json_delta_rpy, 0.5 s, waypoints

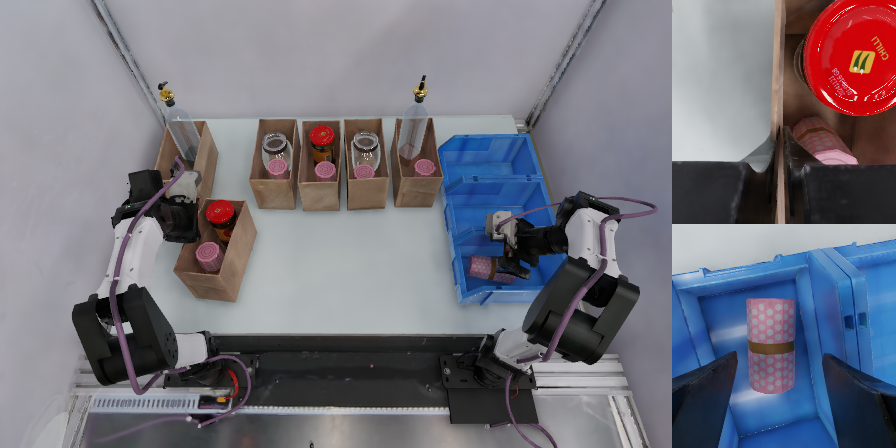R 240 -350 115, 25 59 -77, 97 -19 16, 72. L 291 360 122, 52 -11 -85, -14 -99 5, 3. Camera -170 7 951, 51 2 -86, 1 -100 -2

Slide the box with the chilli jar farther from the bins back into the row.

{"right": {"position": {"x": 0.7, "y": 0.6, "z": 0.8}, "rotation": {"roll": -0.1, "pitch": 0.1, "yaw": 0.0}, "grip": 0.81}, "left": {"position": {"x": 22.2, "y": 9.5, "z": 14.7}, "rotation": {"roll": 1.0, "pitch": -5.8, "yaw": 7.9}, "grip": 0.00}}
